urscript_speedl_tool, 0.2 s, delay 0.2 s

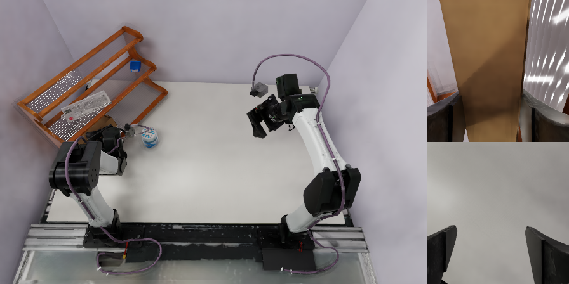R 214 761 532, -37 84 40, 74 0 68, 80. L -440 898 551, -60 32 73, 27 94 -19, 50. Camera 969, 4 85 52, 100 -5 0

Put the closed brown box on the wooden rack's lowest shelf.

speedl(in_tool([0.000, 0.000, 0.000, 0.00, 0.00, 0.00]), a=5) # right
rq_move(22) # right
speedl(in_tool([-0.004, 0.004, 0.001, 0.00, 0.00, 0.00]), a=5) # left
rq_move(166) # left
